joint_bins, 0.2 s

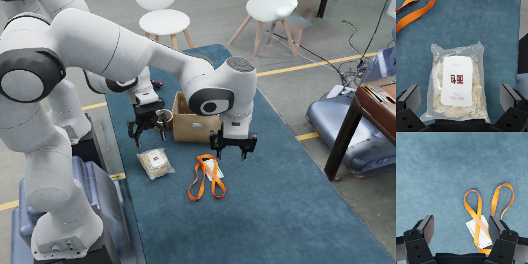R joints -1 -5 -2 -131 0 127 63, 501 -278 239, 0 0 -100, -93 37 0, 60. L joints -25 -8 -18 -160 -77 157 60, 291 -37 118, 2 -49 -87, -98 -20 9, 85. Camera 207 -906 1020, 20 68 -70, 96 -29 0

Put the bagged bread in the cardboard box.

127 128 126 128 128 128 125 180 126 135 126 131 117 134 139 254
